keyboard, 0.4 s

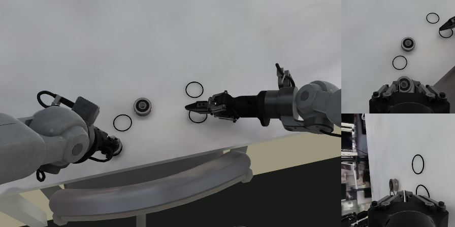R 43 1060 422, -89 43 15, 42 90 -7, 6. L -132 1018 333, 19 93 33, 88 -1 -47, 28. Camera 1093, 0 93 36, 100 0 0

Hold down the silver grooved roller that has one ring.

R> a40 r4 s35 q6 x1 L> a8 f4 s12 q3
